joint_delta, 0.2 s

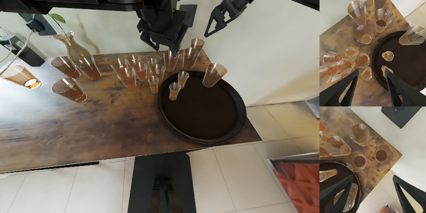R joints -95 39 87 -74 -93 14 71, 693 -188 163, 30 32 -90, 75 -66 1, 93. L joints 102 -22 -89 119 103 68 -65, 522 13 169, 37 -20 -91, -49 -87 0, 64. Torso joints 13. Base. Camera 216 26 327, 50 1 -86, 2 -100 0

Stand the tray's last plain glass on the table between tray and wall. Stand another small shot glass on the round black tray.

R498571489349498428508502 L471442497560486513531497 B500500500
